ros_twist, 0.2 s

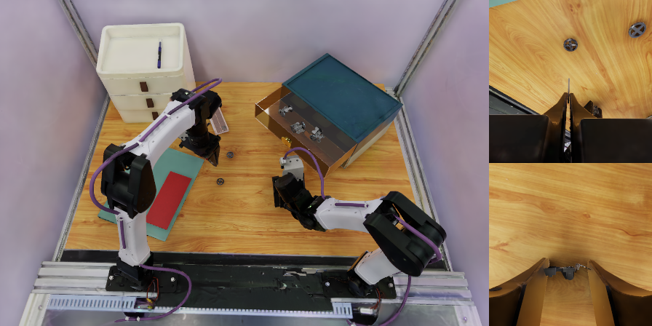R 279 -109 22, 76 15 -63, 20 -98 1, 47. L 327 120 125, 1 0 -100, 86 -51 1, 1. Camera -164 1 957, 51 2 -86, 3 -100 -1

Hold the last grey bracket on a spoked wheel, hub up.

right_twist: {linear: {x: 0.002, y: 0.001, z: 0.001}, angular: {x: 0.00, y: -0.01, z: -0.02}}
right_gripper: {position: 0.040}
left_twist: {linear: {x: 0.000, y: 0.000, z: 0.000}, angular: {x: 0.00, y: 0.00, z: 0.00}}
left_gripper: {position: 0.000}
